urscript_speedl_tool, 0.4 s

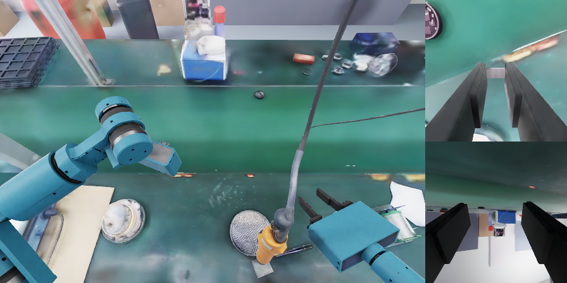R 243 531 141, -33 52 79, -92 1 -38, 49. L -162 564 242, 3 100 8, 92 0 -38, 16. Camera 617, -2 86 51, 100 2 0

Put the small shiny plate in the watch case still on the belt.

speedl(in_tool([-0.125, 0.133, 0.106, -0.95, -0.11, -0.64]), a=5) # right
rq_move(37) # right
speedl(in_tool([0.060, -0.163, 0.003, 0.01, 0.12, -0.12]), a=5) # left
rq_move(209) # left
